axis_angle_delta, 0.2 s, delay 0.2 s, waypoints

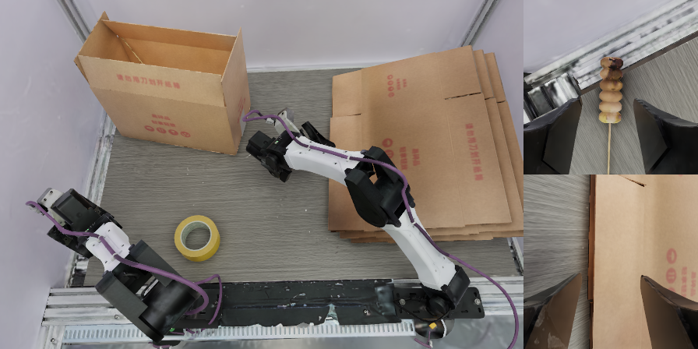R 405 -60 74, 71 -57 -42, -5 -63 78, 63. L 169 553 81, 31 68 -66, 91 -42 -1, 54. Camera -148 64 963, 47 4 -88, 0 -100 -5

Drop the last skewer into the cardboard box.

right position: 0.0 0.0 0.0; rotation: 0.97 -0.19 0.12 0.5; gripper: 6.3
left position: -0.2 -0.1 -2.3; rotation: 0.78 -0.59 0.23 0.7
